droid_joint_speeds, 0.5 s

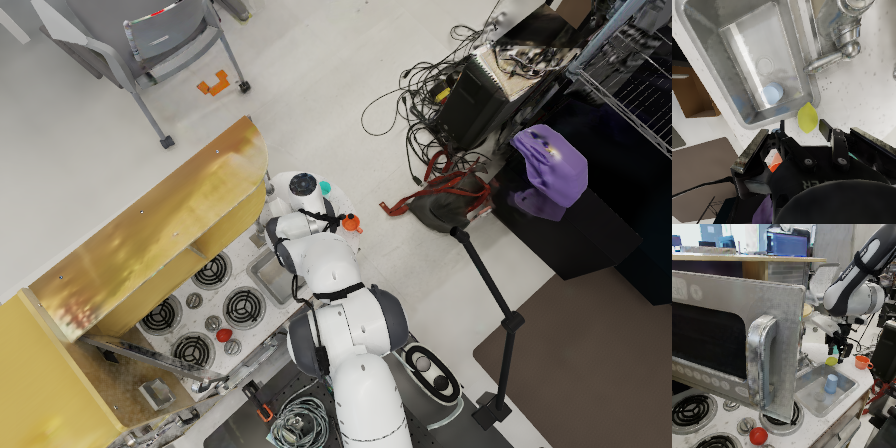R joints -26 67 1 -79 -3 144 84, 624 -289 113, -2 2 -100, 96 -29 -3, 63. Camera 284 -105 1478, 21 -17 -96, -64 -77 0

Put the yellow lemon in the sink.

[-0.01, 0.03, 0.01, 0.03, 0.01, 0.00, 0.00, 0.28]
